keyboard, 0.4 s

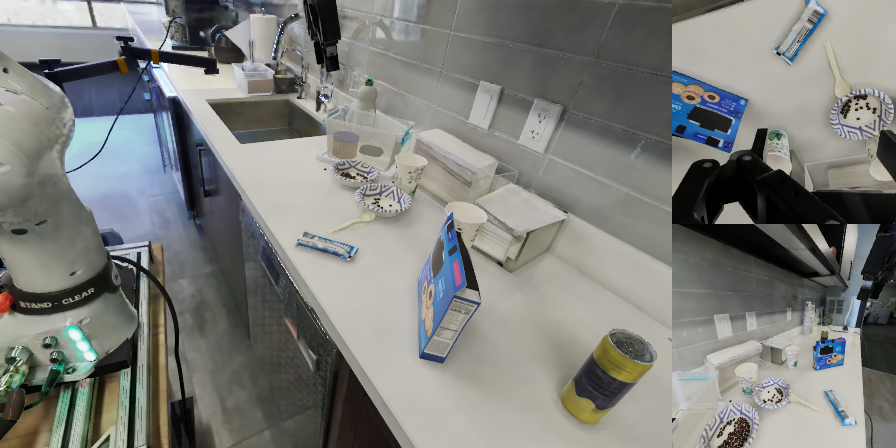R -3 118 649, 24 97 -1, -21 6 98, 82. Camera 497, 5 56 83, 100 -9 0

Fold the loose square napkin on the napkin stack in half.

> d57 f18 s2 i1 q3 l2 x15
